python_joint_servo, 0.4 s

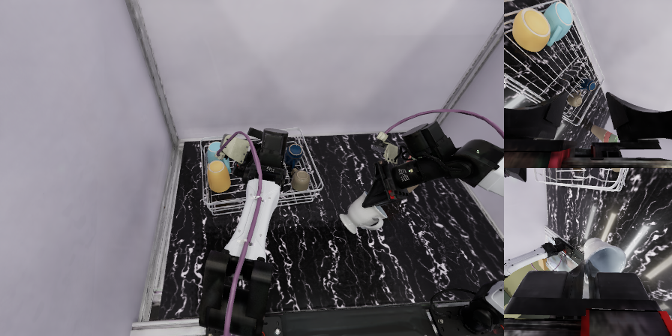R joints 34 88 85 -53 -24 30, 247 -31 244, 20 63 -75, 27 -77 -58, 7. L joints -16 81 67 -20 -26 -75, 424 232 251, 84 21 -50, 54 -39 75, 84. Camera -115 290 836, 64 -3 -77, -5 -100 0
right.servo_j([0.593, 1.536, 1.486, -0.922, -0.422, 0.529])
right.gripper.move(0.007)
left.servo_j([-0.275, 1.419, 1.175, -0.344, -0.446, -1.311])
left.gripper.move(0.084)

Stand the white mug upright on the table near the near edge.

right.servo_j([0.849, 1.490, 1.254, -0.964, 0.163, 0.372])
right.gripper.move(0.000)
left.servo_j([-0.147, 1.861, 1.588, -0.730, -0.724, -1.081])
